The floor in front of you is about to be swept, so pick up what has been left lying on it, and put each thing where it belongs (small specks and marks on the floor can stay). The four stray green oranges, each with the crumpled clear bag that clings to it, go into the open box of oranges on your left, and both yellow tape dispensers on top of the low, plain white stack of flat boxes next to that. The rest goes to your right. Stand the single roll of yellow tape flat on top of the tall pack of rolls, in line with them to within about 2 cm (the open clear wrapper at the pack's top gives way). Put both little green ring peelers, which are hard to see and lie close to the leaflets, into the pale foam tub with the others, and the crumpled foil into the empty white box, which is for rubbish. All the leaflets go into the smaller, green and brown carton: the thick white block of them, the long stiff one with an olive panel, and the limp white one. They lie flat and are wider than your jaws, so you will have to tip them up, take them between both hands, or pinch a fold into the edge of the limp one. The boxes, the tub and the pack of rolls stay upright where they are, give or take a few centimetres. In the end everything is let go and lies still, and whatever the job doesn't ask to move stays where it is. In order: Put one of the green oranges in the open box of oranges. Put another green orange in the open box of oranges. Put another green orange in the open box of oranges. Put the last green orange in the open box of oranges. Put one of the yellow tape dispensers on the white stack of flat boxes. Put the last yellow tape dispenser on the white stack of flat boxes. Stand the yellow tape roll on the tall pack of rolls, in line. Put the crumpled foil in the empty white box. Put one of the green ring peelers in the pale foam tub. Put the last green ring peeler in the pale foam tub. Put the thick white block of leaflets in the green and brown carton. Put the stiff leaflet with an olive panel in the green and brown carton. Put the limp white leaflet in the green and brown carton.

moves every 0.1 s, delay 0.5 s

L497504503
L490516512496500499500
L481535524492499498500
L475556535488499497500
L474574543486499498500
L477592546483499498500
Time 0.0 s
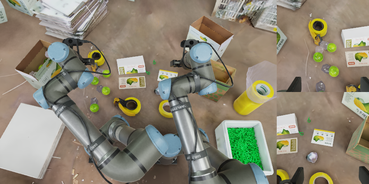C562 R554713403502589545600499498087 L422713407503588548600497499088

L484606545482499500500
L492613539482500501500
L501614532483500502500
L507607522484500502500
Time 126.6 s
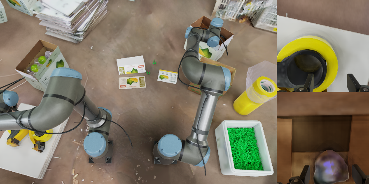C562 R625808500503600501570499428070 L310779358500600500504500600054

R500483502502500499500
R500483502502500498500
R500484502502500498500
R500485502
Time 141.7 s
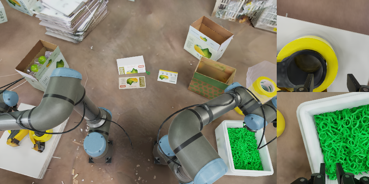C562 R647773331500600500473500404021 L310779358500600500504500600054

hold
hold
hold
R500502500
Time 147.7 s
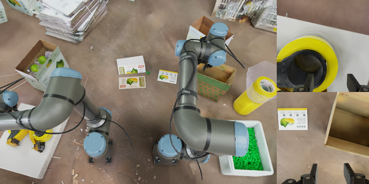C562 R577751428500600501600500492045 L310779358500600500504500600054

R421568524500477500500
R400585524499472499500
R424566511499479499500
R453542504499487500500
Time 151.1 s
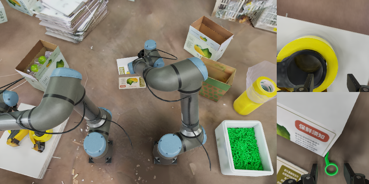C562 R515816458500600500583500556045 L310779358500600500504500600054

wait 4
R500500500500500500462
R500500500500500500462
R500499500500500500463
R500499500500500500479
R500500500500500500479
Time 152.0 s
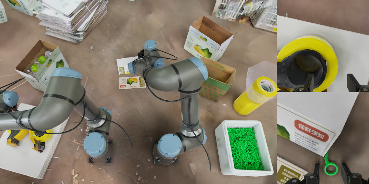C562 R515816458500600500583500556037 L310779358500600500504500600054

R500499500500500500479
R500495500
R500490500
R499485501
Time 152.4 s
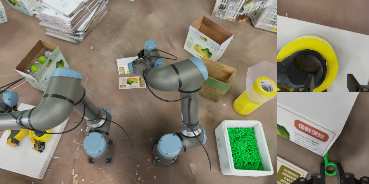C562 R515816458500600500583500556021 L310779358500600500504500600054

R499484501
R500484501
R500485501
R500486501
R500486501
R500491501
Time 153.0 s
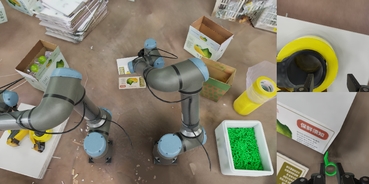C562 R515812458500600499583500556021 L310779358500600500504500600054

R500495501
hold
hold
R507493500500501500490
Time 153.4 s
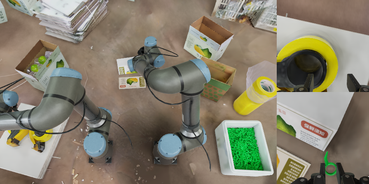C562 R515808458500600499583500556021 L310779358500600500504500600054

R527477498500506500490
R557455494500512500490
R586432484501519500490
R607415469501524500490
R620404448500528500490
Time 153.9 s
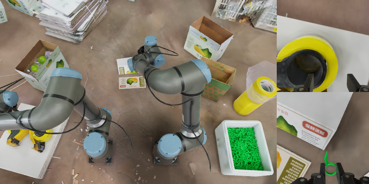C562 R515806458500600500583500556021 L310779358500600500504500600054

R580437460500519500490
R579433445500520501490
R583427423500523500490
R574435430500521500490
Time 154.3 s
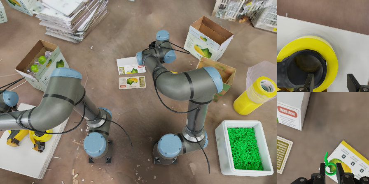C562 R542785453500600500593500538021 L310779358500600500504500600054

R562440420500521500490
R556440403500523500490
R549445413501520500490
R532455416501518500490
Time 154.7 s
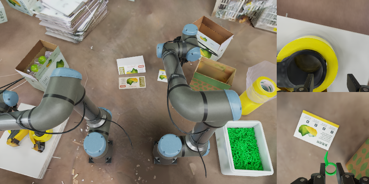C562 R575758431500600499600500510021 L310779358500600500504500600054

R523459412500518501490
R522451389500523500490
R508466415500518500490
R502480446500511500490
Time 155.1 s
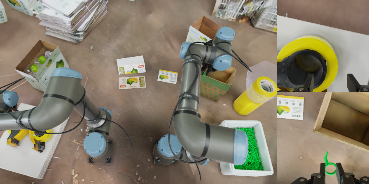C562 R596735398500600500598500482021 L310779358500600500504500600054

R500491476500505500490
R500498494
hold
hold
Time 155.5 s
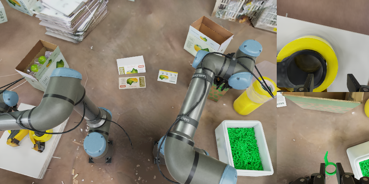C562 R602721366500600500592500461021 L310779358500600500504500600054

hold
R505505500500502500490
R519517499500506500490
R539535495500512500490
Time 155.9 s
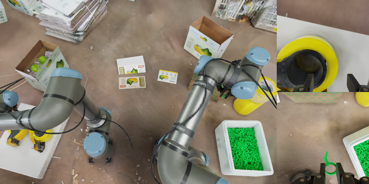C562 R602719360500600500590500457021 L310779358500600500504500600054

R557554485500517500490
R569569471500522500490
R573580454500524501490
R570586438500526501490
R559587425500525501490
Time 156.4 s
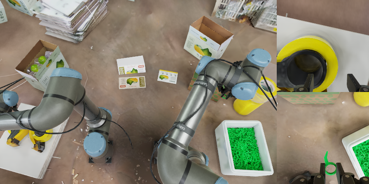C562 R608724360500600500587500451021 L310779358500600500504500600054

R545581419499524500490
R530570423499521500490
R517555436500517500490
R507535458500511500490
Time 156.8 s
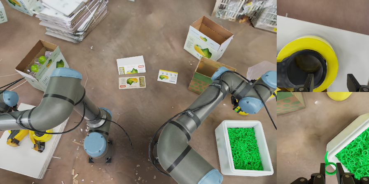C562 R633751345500600500569500428021 L310779358500600500504500600054

R502516481500505500490
R500504496
hold
hold
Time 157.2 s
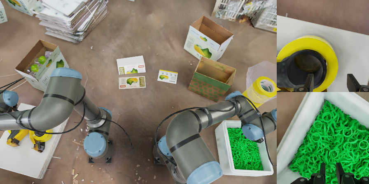C562 R646778318500600500547500412021 L310779358500600500504500600054

hold
R500504499
R500506499
R500508499
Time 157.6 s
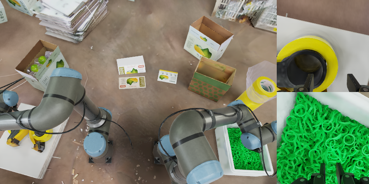C562 R646781313500600500543500410021 L310779358500600500504500600054

R500508500
R500508500
R500507500
R500504500500499501525
R500502500500499501525
R500500500500500500525
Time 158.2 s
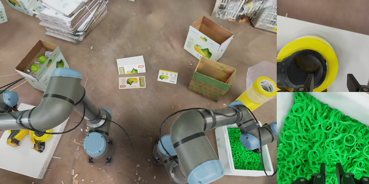C562 R646784313500600500543500410021 L310779358500600500504500600054

R500500500500500500517
R500500500500500500505
hold
R500494500500500500510
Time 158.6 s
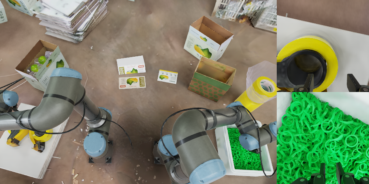C562 R646786313499600500544500410028 L310779358500600500504500600054

R500489500500500500510
R500484500500500500521
R501484501500500499512
R501484501500500499522
